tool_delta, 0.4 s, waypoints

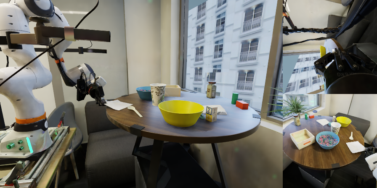R -203 221 779, 53 29 -80, -19 96 22, 9. Camera 243, 0 22 98, 100 1 0

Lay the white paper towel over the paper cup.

R425335473501481497491
